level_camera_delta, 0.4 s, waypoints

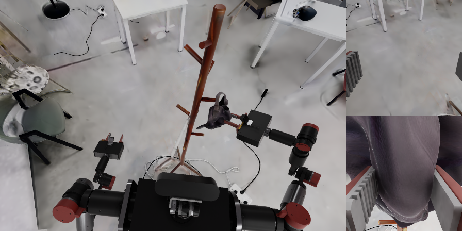R 270 734 402, -76 33 55, 58 -4 82, 36. L -326 1074 455, 9 40 91, 99 2 -10, 70. Camera 2012, 2 87 49, 100 -3 0

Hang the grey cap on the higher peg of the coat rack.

R469521515499503499490
